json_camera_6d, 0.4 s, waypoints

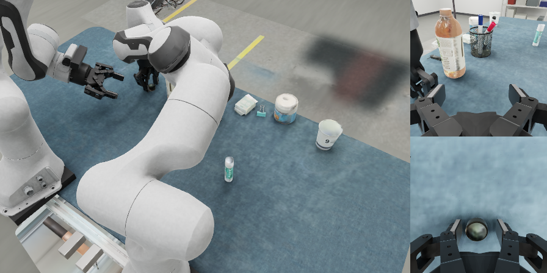R -209 -203 1330, 1 66 75, 56 -63 54, 46. L -294 -170 1173, 92 30 25, -7 75 -65, 85. Camera 889, 0 -66 -75
{"right": {"position": [-0.209, -0.203, 1.330], "rotation": [-0.828, -0.417, 0.375, 0.561, -0.628, 0.540], "gripper": 0.046}, "left": {"position": [-0.294, -0.170, 1.173], "rotation": [0.388, -0.583, -0.714, -0.072, 0.753, -0.654], "gripper": 0.085}}

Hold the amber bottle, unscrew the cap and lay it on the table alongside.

{"right": {"position": [-0.211, -0.205, 1.328], "rotation": [-0.831, -0.416, 0.369, 0.556, -0.627, 0.545], "gripper": 0.046}, "left": {"position": [-0.294, -0.169, 1.176], "rotation": [0.387, -0.589, -0.710, -0.069, 0.749, -0.659], "gripper": 0.085}}
